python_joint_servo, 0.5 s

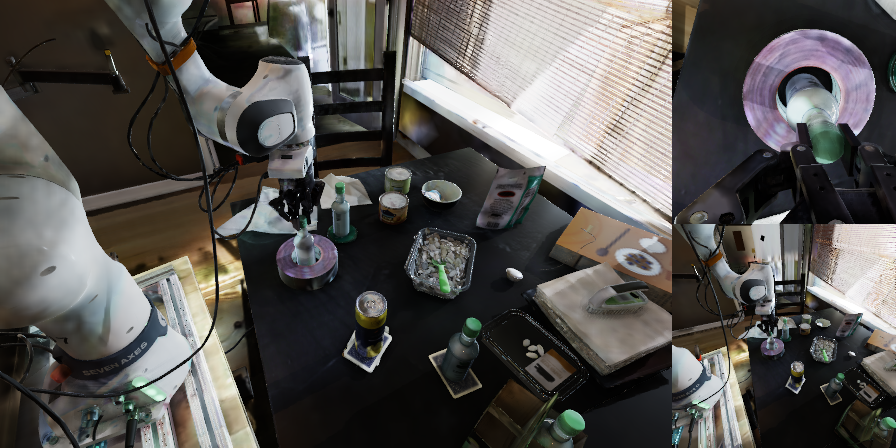R joints 4 -1 16 -157 0 156 100, 369 139 157, -1 0 -100, 98 21 -1, 26. Camera 155 -401 647, 37 66 -66, 86 -52 -3
arm.servo_j([0.074, -0.009, 0.283, -2.740, 0.003, 2.729, 1.741])
arm.gripper.move(0.026)

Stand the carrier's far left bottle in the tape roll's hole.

arm.servo_j([0.084, -0.147, 0.284, -2.731, 0.074, 2.586, 1.690])
arm.gripper.move(0.050)
